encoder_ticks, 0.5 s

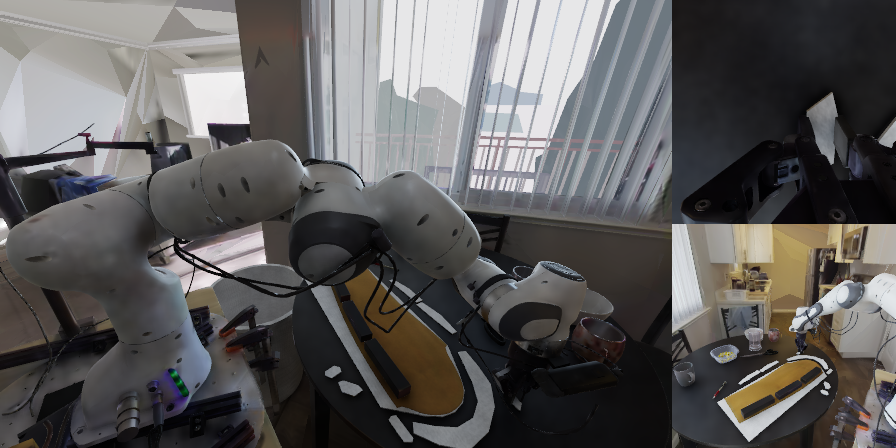R joints -41 72 15 -63 -19 132 -88, 639 -390 13, 0 0 -100, -91 42 0, 21. Camera 57 -507 627, 52 76 -39, 83 -56 0
1582,2872,2215,1335,1832,3550,1050,21

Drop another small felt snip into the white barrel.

1580,2667,2237,1092,1832,3583,1116,0
